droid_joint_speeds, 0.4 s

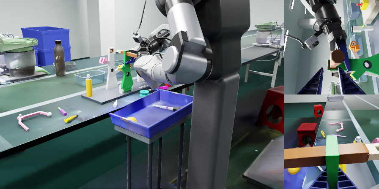R joints -80 -44 99 -72 -16 -42 -37, 406 77 178, -2 97 -25, 100 2 0, 12. L joints 32 34 -17 -130 -36 -21 128, 289 89 228, 73 -68 1, 0 -2 -100, 29. Camera -569 1004 473, 64 -69 -33, -73 -68 1

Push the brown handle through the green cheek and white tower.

[0.00, 0.00, 0.00, 0.00, 0.00, 0.00, 0.00, 1.00, 0.02, -0.02, -0.01, 0.00, -0.01, -0.02, 0.03, 0.71]
